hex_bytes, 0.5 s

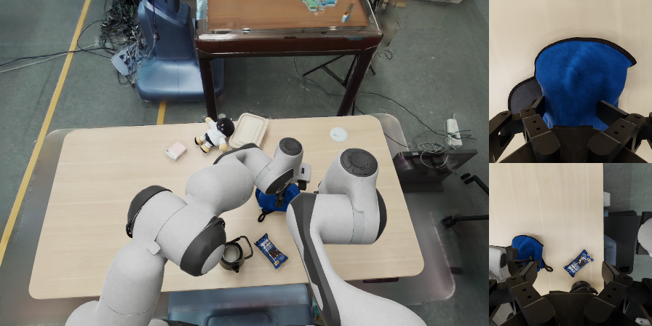R 213 855 292, 0 100 2, -1 2 -100, 85. L 131 1130 485, 0 100 0, -14 0 -99, 70. Camera 1173, 0 88 47, 100 0 0

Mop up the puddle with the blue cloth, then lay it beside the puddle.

8008008008008008000017FE7F86847F97FE801000
